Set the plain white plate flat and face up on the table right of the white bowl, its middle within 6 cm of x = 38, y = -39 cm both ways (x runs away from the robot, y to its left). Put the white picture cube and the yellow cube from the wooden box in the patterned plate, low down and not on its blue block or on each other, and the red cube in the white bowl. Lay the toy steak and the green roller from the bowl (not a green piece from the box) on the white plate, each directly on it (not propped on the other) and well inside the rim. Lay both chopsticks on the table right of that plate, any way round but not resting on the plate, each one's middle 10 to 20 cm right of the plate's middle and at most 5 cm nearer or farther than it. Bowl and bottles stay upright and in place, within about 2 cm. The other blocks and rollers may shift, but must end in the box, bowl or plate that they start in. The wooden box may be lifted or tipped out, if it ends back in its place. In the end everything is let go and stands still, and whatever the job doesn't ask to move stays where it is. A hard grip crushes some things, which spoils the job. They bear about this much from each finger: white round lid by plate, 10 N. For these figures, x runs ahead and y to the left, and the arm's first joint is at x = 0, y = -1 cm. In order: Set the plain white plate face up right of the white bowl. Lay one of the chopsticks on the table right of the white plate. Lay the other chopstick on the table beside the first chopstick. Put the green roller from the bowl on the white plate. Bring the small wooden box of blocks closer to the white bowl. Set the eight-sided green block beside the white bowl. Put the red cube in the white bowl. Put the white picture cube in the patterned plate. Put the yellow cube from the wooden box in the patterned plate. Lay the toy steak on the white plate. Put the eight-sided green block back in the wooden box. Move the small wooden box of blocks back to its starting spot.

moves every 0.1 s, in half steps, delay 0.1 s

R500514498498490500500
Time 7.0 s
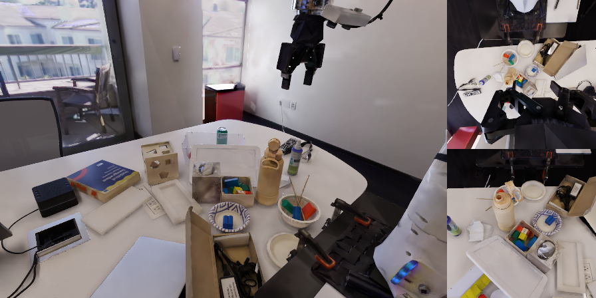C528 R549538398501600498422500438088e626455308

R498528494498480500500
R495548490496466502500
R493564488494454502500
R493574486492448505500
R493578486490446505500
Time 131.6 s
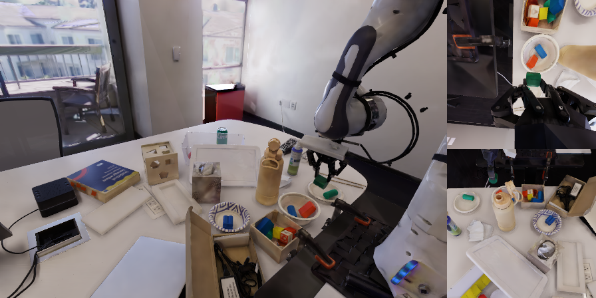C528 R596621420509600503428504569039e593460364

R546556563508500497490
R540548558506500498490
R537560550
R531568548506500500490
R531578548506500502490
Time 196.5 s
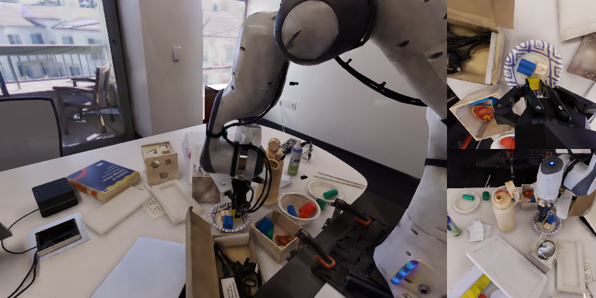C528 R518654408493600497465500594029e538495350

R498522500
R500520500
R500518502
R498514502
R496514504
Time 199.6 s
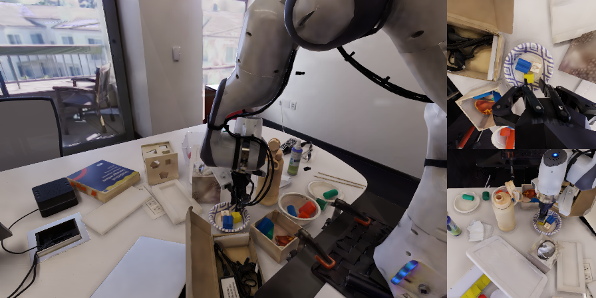C528 R519643409494600499465499594035e543486346

R583368421476524494540
R591394412476526494540e610382473
R594420408474528496532e607400485
R587444414476528496523
R585472420478528497514
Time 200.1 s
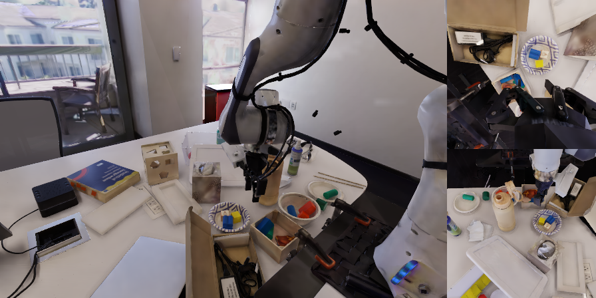C528 R534626397497599488480511597077e557470341

R583496425480528497505
R581512427480528495500
R575532443480528495500
R562542462480524497500
R549548477480520497500
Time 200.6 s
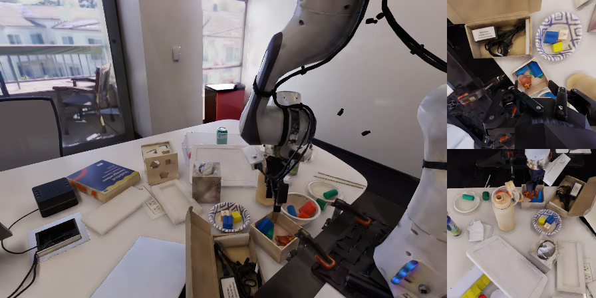C528 R547628388497598480494520598080e561467342

R541548487482514497500
R530542492486508499500
R516540501488504499500
R506536508488502499500
R503532510488502499500
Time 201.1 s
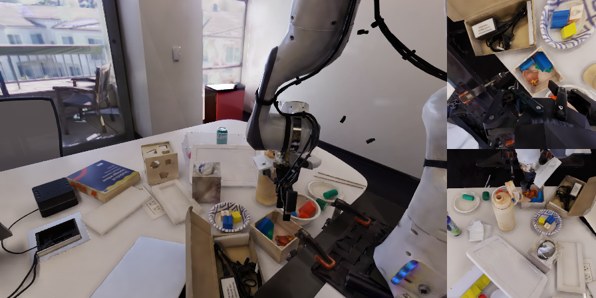C528 R553634386498596472500528596080e557471347

R503530512488502499500
R505530512488500499500
R505528512488500499500
R505528512490500499500
R505524510490500499500
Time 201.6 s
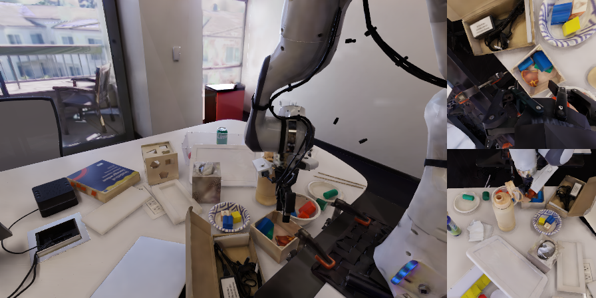C528 R554638388499595468502532595080e553475350

R504518506492500499500e492518525
R502512502494498500500e495512520
R502508500
R502506502
R502506502
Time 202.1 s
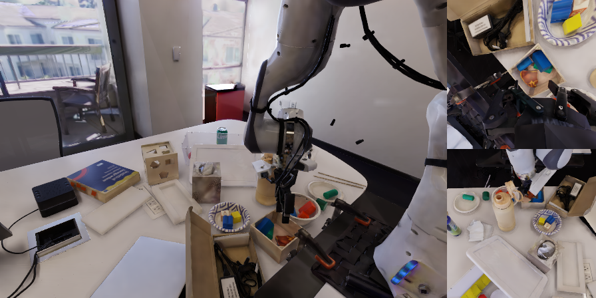C528 R554639388499594467501533594080e552477352

R502506502
R502504500
hold
hold
hold
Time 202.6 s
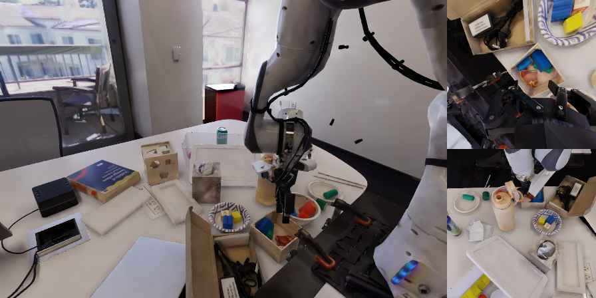C528 R554640388499594465501535594080e552477353

hold
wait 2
R496516496498502498506
R492534493498502498506
R493552486498502498494
R495566484498504498489
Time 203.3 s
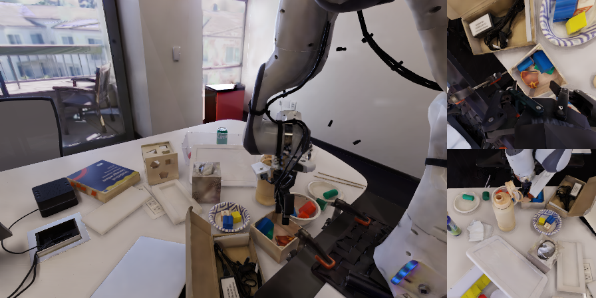C528 R553643387499593464501536593083e550480354

R499572484500502498492
R501568488
R502554494
R500544498
R498536502506502502500
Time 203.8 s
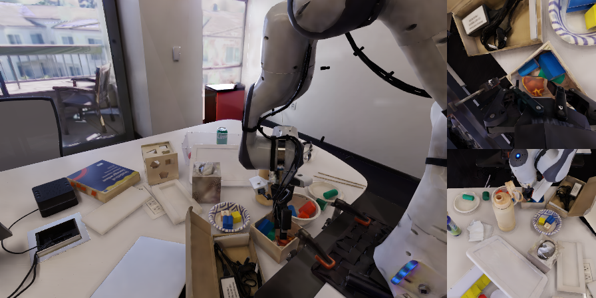C528 R553652382500592461501539592075e545487356

R496536502506502502500
R496540500506502500500
R496546498506502498500
R496550496506502498500
R496552496506500498500
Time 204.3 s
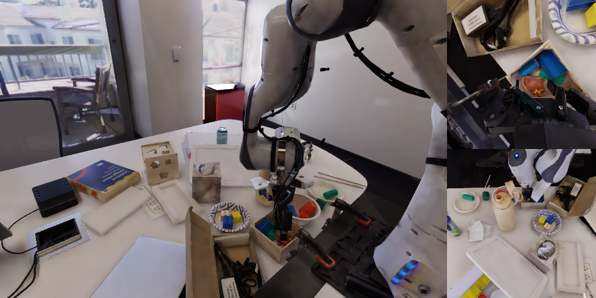C528 R553653382498592461502539592075e545488357

R496552496506500498500
R496552496506500496500
R496550496506500496500
R496550496506500496500e479542511
R499550492506498496500
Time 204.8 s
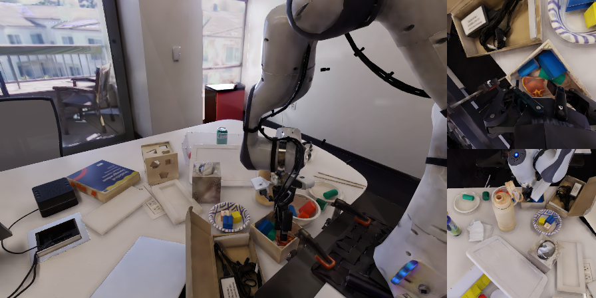C528 R553653382497592462502538592075e546487357

R503550490504498496500
R503550490504498496500
R503550490
R501550490504500496500
R499548490504500496500
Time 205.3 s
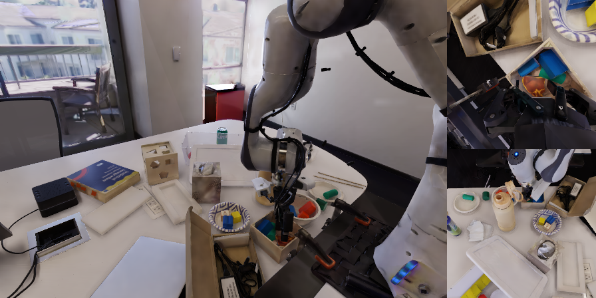C528 R553655380498592461501539592075e545489358

R502536500506500496500
R503520508506500498500
R503508508
R504508506
R504508506
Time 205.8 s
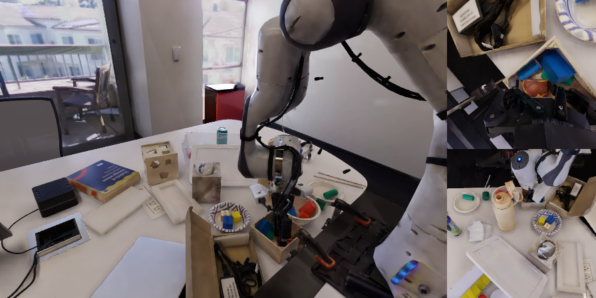C528 R553658380499592462501538592075e543492359

R504506506
R502504504
hold
hold
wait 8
R502500502502500498460
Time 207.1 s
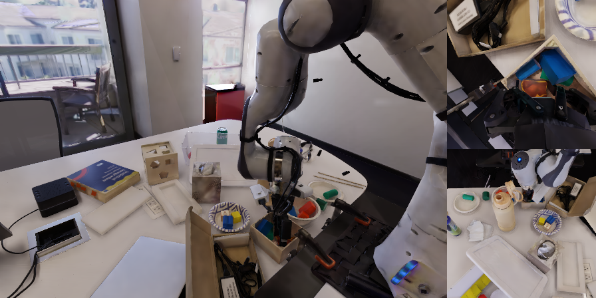C528 R554659381499593463502537593074e543493359

R502500502502500498460
R502500500502500500460
R502500494500500500460
R502500494500500500460
R502500494500500500460
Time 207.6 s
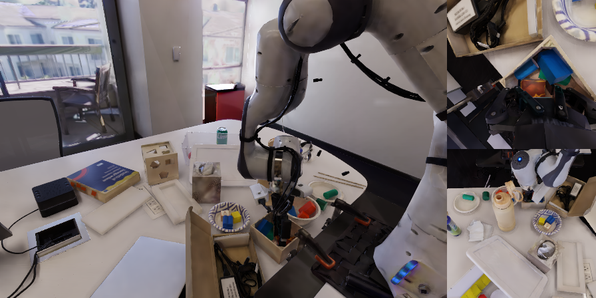C528 R554659381499593464502536593067e543492359

R502500494
R502500494
R502500494
R502500494
R502500494
R502500494
R502500494
R502500494
R502500494
R502500494
R502500494
R502500494
R502500494
R502500494
R502500494
R502500494
R502500494
R500486496
R498474498
R496460498
R496444498
R496426498
R496408496
R497390490
R501378484
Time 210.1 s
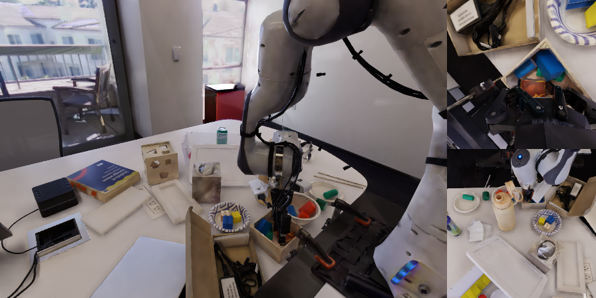C528 R553653384500594466499534594067e546487356

R515360485500506500490
R529348486504506500490
R542338495506508502490
R550334503508508503490
R557344518508510505490
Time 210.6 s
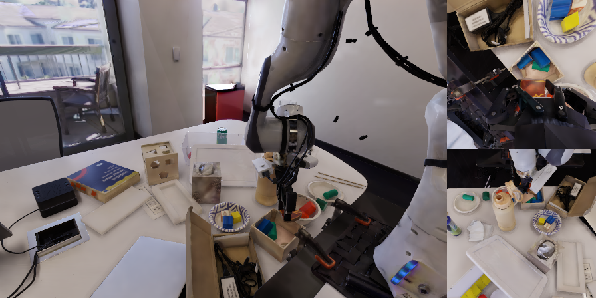C528 R558631392504596473500527596067e560471349

R560358524505512508490
R554392523501514510490
R545420517497514510490
R539442514495512510490e641460515
R524464494492508506490e605474509
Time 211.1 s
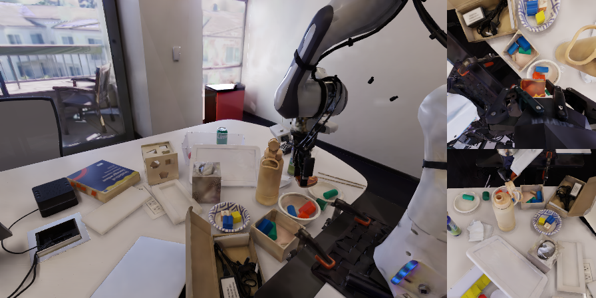C528 R570612407502598481503519598067e582457347

R526472500492508505490
R533476514494508504490
R542474531496508502490
R533478522494508502490
R538484528494506502490
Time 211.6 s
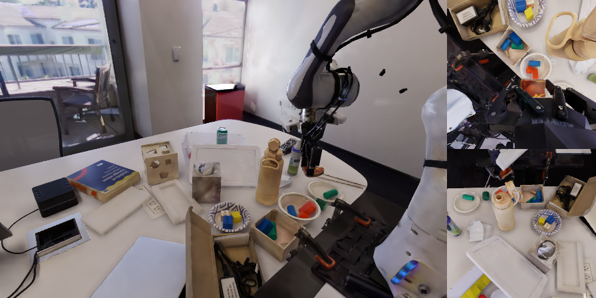C528 R577608415500599483507517598067e589455350

R544492533496504502490
R553498545498502500490
R542500529
R540510532496502498490
R540518535498502500490
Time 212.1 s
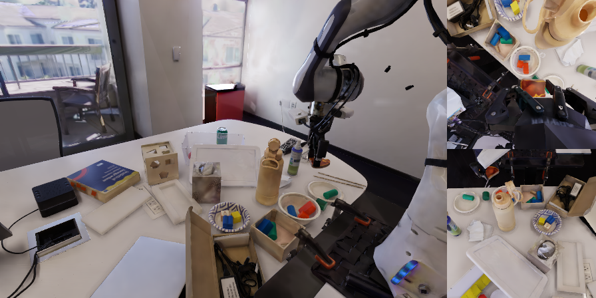C528 R585607425500599487509513599067e586457353

R547524545498504500490
R540520533
R540528535500502498490
R539536540500502500490
R541544549502502500490
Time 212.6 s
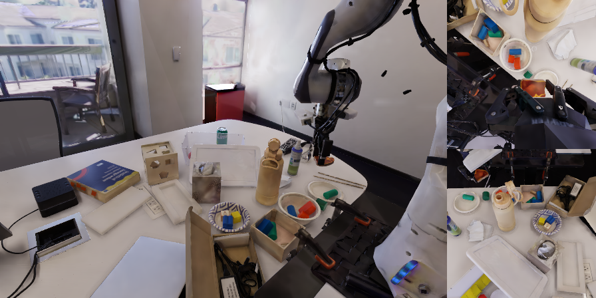C528 R593611435500599490511510599067e580462361

R534534538
R536542538502502500490
R535548542504504500490
R537558548506504502490
R530544536
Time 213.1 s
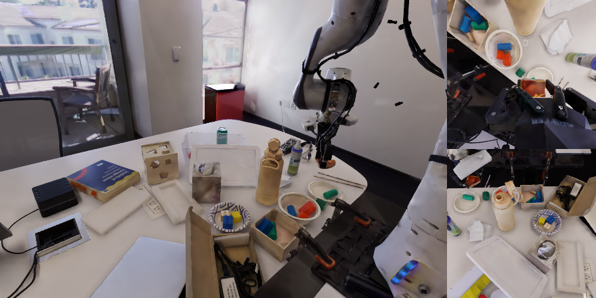C528 R601620444500600494512506599067e575470371

R530550534
R527556538504502502490
R529566544506502502490
R524552535
R524556533
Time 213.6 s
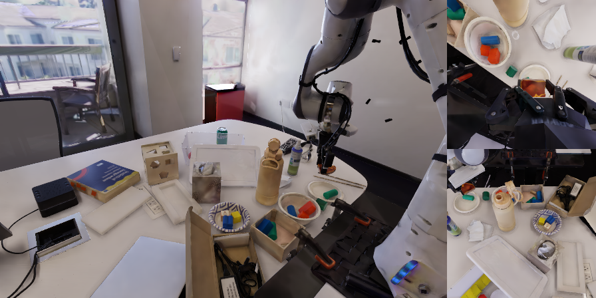C528 R607632450501600496513504599067e575481383

R520554533504502502490
R516552533
R516546531
R514534525504502502490
R510524523
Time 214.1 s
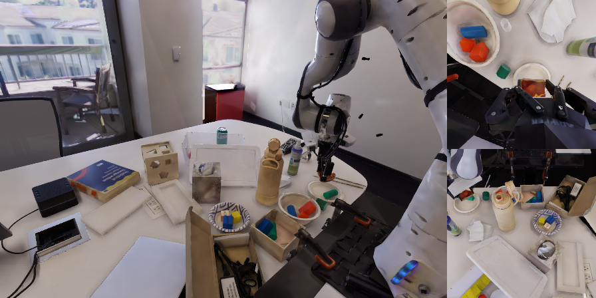C528 R611642454501600497514503599067e575489390

R505518522
R503512518
R503508518
R505506516
R505506516504502502490
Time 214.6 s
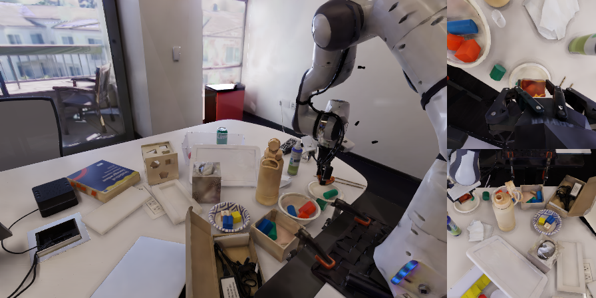C528 R612647456501600498514502599067e576494394

R505506516
R503502514
R503496512
R501490510
R499488508
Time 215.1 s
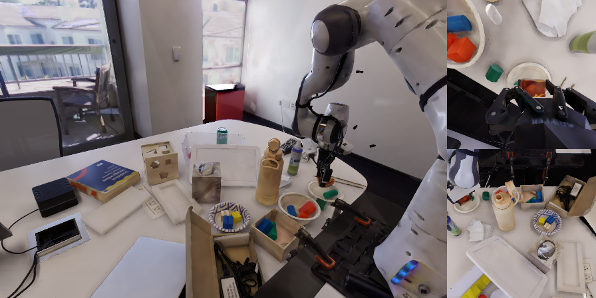C528 R613650457501600498515501599067e577496395

R499486508
R499486508
R498486506
R498486502
R498488500
